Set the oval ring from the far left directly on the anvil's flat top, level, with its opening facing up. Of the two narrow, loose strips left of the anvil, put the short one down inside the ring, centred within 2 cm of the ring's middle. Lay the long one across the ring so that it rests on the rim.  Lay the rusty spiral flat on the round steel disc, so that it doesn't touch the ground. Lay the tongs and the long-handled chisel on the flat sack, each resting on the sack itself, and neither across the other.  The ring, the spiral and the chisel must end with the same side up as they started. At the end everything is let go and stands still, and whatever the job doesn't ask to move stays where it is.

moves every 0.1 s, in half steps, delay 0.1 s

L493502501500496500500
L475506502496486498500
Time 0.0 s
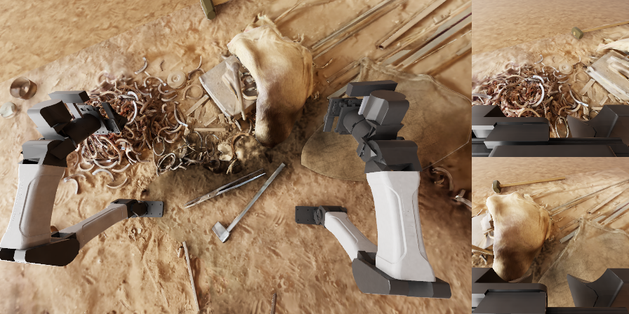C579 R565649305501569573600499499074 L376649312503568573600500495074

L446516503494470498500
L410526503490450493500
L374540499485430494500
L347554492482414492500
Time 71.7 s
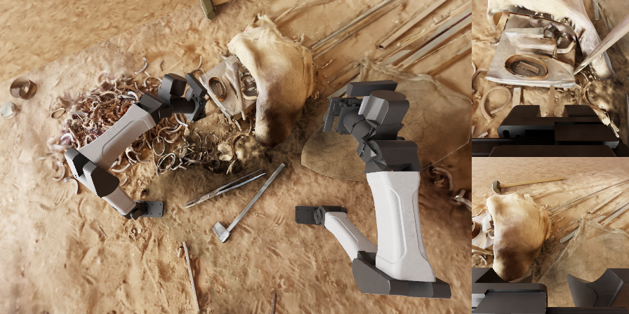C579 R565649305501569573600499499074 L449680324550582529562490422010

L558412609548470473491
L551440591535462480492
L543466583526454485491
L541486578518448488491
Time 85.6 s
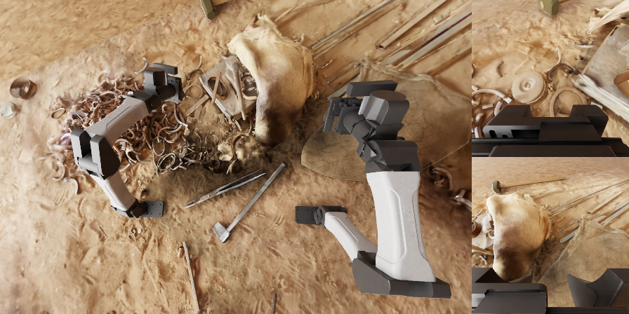C579 R565649305501569573600499499074 L416697360519574565596501471025

L519492536513512495500
L516498533511508494500
L512502529510504496500
L509504525510502496500
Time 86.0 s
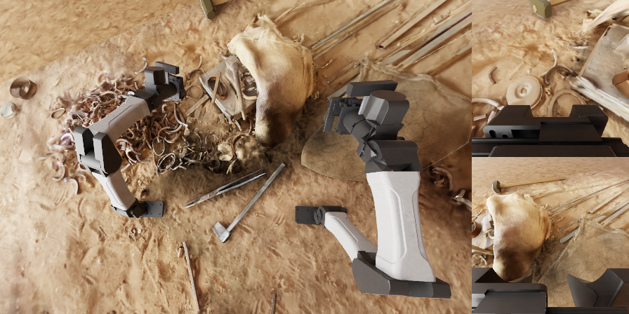C579 R565649305501569573600499499074 L417698362524572565594500465025

L507504525509502495500
L505506519508502497500
L504512517
L501514513
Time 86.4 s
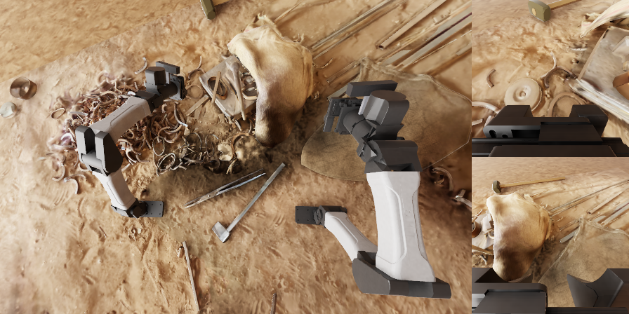C579 R565649305501569573600499499074 L418699363525570567593500464025

L502516512
L501516509
L501518509
L500518506
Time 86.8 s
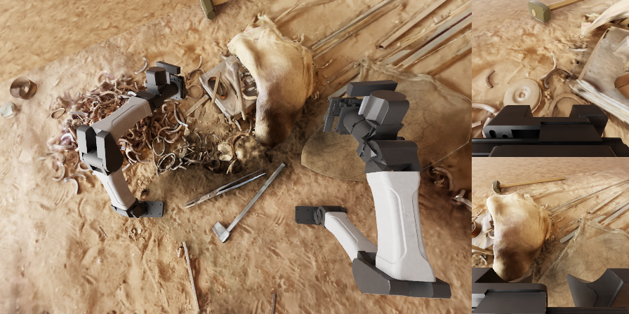C579 R565649305501569573600499499074 L418700364525570567593500464025

L500516506
L500514504
L500512506
L500512506
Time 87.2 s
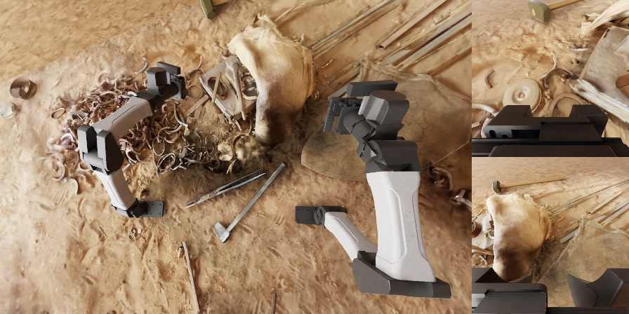C579 R565649305501569573600499499074 L418700364525569567593501464025

L500512504
L498512504
L499508502
L500508500
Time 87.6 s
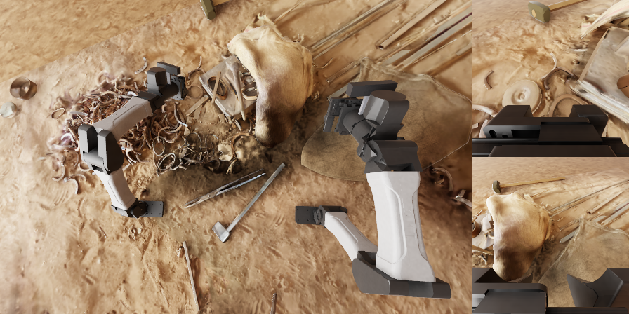C579 R565649305501569573600499499074 L419701365526569568593500464025

L499508497
L499508497
L499508497
L500508496497500501476
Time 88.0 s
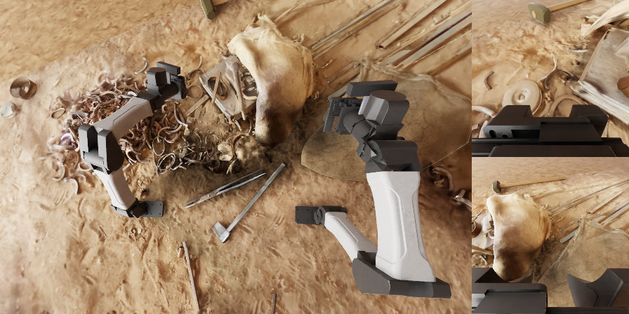C579 R565649305501569573600499499074 L419701365526568568593500464025

L500508496497500501476
L498508495497498501488
L496508494497498501492
L496508494496498500492
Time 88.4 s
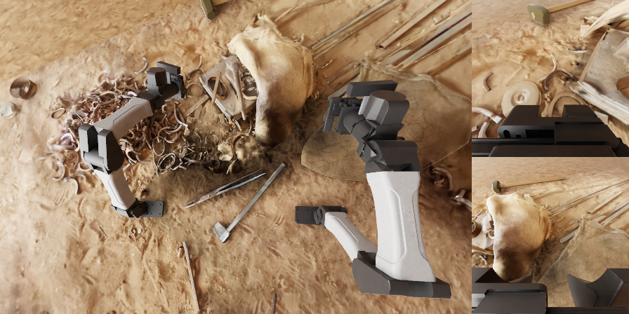C579 R565649305501569573600499499074 L419701366527568569593500463009

L496508494496498500492
L496508494
L496508494
L496508494
L496508494
L496508494
L496508494
L498508495
L498506495
L498508495
L498506495
L498508495
L498506495
L498506495
L498506495
L498506495
L498506495
L498506495
L498506495
L498506495
L498490495
L498474495
L498454495
L498432495
L491414505
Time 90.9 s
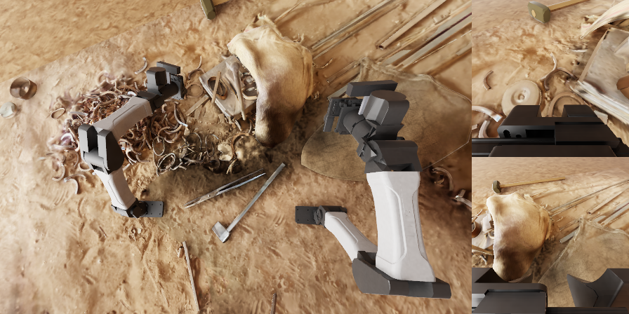C579 R565649305501569573600499499074 L419701365526569567593499464009

L489396517
L474396541513502499492
L462396569521502496492
L459402591529504493492
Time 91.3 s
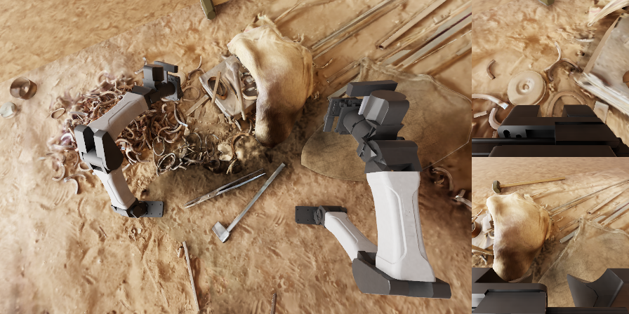C579 R565649305501569573600499499074 L413700361522578558594498467009

L461408603534508492492
L466416601535510493492
L468418602538510497492
L466418601539506499492
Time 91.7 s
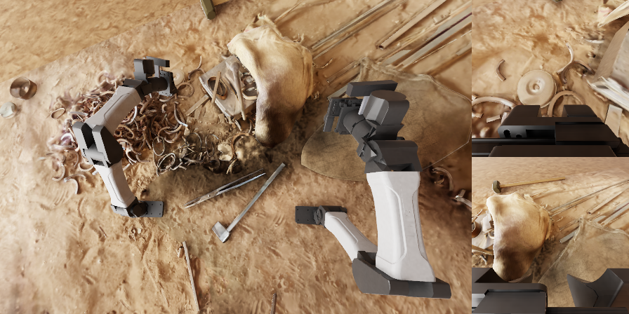C579 R565649305501569573600499499074 L407701366526580554594493466009

L462420601542504503492
L458424599542502503493
L456428599544500503493
L457430597543498505493
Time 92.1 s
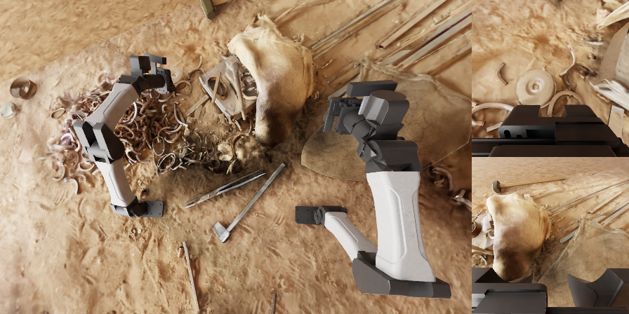C579 R565649305501569573600499499074 L405701369530580553592490463008

L457432597544496508493
L452434597544496510493
L451436596544496510493
L448438597544494510493
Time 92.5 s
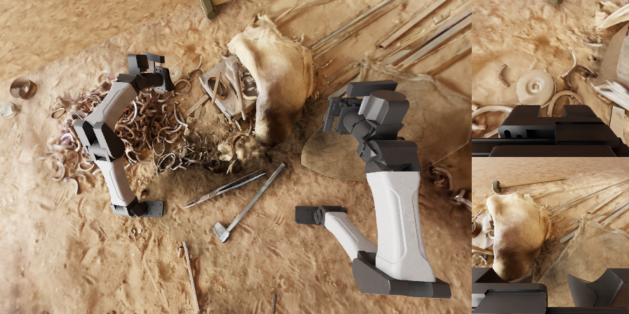C579 R565649305501569573600499499074 L404701370532579552592488462008

L449440596544494510493
L452440593543494512493
L454440589543492512493
L454440587544492514493
